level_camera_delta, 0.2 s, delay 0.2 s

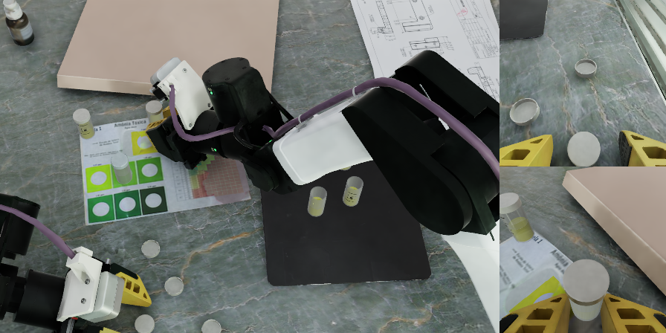R -116 695 529, -74 46 49, 56 3 83, 20. L -119 695 247, 90 44 -5, -6 2 -100, 43. Camera 711, 1 83 55, 100 -1 0

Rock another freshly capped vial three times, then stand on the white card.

R498503500500501499480 L500501498499500500499
